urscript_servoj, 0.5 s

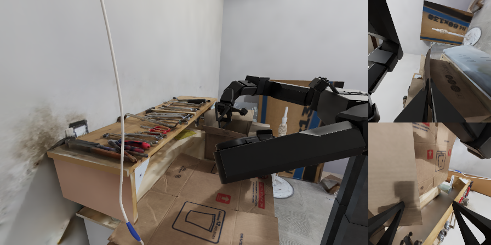R joints -95 38 89 -103 18 43 -28, 444 -34 253, 10 71 -70, 1 70 71, 99. L joints 73 -20 -113 121 -17 13 -16, 239 -137 186, 2 -100 -9, -19 8 -98, 3. Camera 288 771 529, 37 -87 -32, -92 -39 0
servoj([-1.6541, 0.6694, 1.5471, -1.7985, 0.3159, 0.7580, -0.4921]) # right
rq_move(2) # right
servoj([1.2804, -0.3524, -1.9664, 2.1073, -0.2932, 0.2300, -0.2737]) # left
rq_move(248) # left

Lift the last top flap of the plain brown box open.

servoj([-1.6102, 0.6261, 1.5672, -1.7905, 0.3250, 0.7355, -0.4402]) # right
rq_move(255) # left
